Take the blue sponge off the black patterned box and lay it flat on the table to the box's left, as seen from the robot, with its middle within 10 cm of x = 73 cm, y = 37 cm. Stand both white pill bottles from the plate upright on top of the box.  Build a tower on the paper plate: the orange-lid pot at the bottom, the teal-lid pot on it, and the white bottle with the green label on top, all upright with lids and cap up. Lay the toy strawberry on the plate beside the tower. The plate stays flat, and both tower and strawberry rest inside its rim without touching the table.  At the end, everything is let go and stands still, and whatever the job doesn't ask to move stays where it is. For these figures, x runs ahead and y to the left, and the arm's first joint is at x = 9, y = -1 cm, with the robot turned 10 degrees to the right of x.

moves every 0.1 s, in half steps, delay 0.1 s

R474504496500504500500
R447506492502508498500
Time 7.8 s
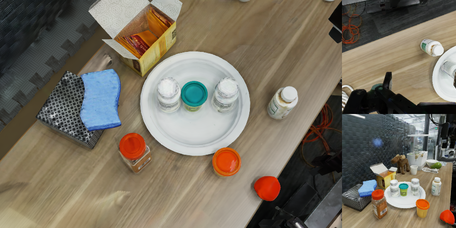C571 R572633327494599489418489444083e641551235

R419510488502512498500
R399512485502516498500
R391512488502518498500
R415506496500514500500
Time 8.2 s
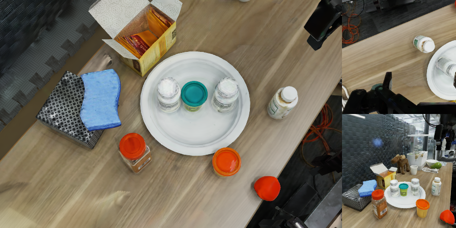C571 R561636324496600491415492448083e638550237

R416506498500516500500
R414506498500516500500
R401506495500518500500
R417504494500514500500
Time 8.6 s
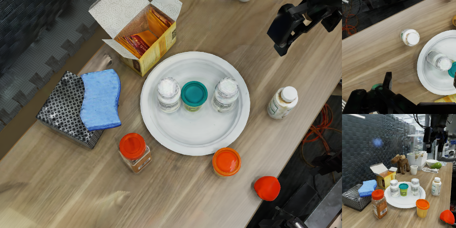C571 R550637323496600493412493453083e633549241

R411506494500516500500
R407508495500518500500
R397508494500518500500
R415506494500514500500
